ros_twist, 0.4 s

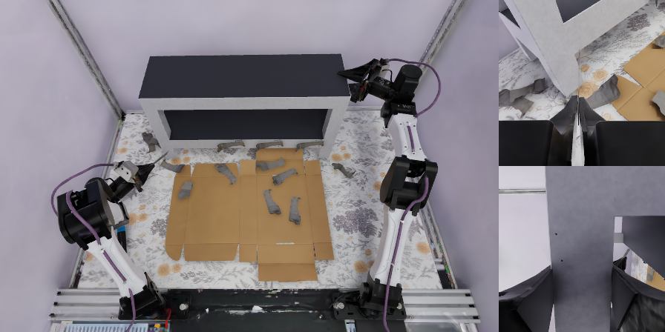R 614 -262 305, 59 81 1, 0 1 -100, 50. L 430 365 105, 78 -63 0, -61 -76 -24, 2. Camera -113 9 977, 52 2 -85, 0 -100 -2

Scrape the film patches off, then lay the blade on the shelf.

right_twist: {linear: {x: 0.000, y: 0.000, z: 0.000}, angular: {x: 0.00, y: 0.00, z: 0.00}}
right_gripper: {position: 0.008}
left_twist: {linear: {x: 0.048, y: -0.119, z: -0.006}, angular: {x: -0.01, y: 0.01, z: -0.54}}
left_gripper: {position: 0.000}
